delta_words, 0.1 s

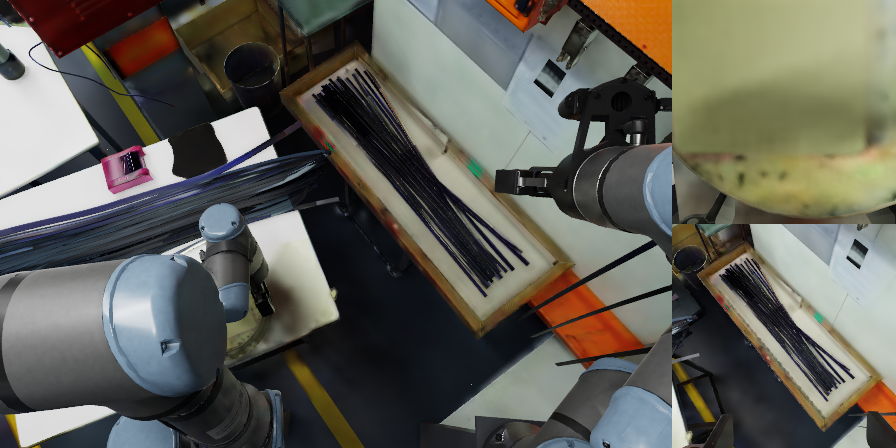R 248 559 274, 1 88 47, 100 2 -5, 88. L -203 1046 240, 8 98 -18, -35 20 91, 87. Camera 1072, -4 93 36, 100 4 0

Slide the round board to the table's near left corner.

L left 23 near 9 tipaway 0 open 1
